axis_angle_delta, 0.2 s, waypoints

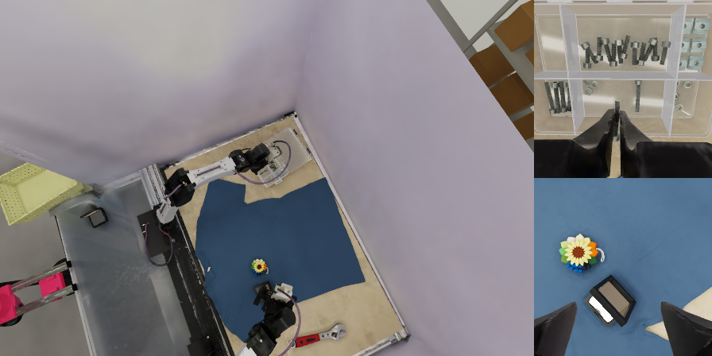R 330 -159 140, 39 51 -77, 73 -68 -9, 89. L 503 367 57, 48 9 -87, 15 -99 -2, 5. Camera 385 24 1313, 10 21 -97, 91 -41 0

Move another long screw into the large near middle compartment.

right rotation: 0.67 -0.71 0.21 0.1
left position: 1.0 -0.3 -0.9; rotation: -0.18 -0.98 0.00 2.7; gripper: 0.0
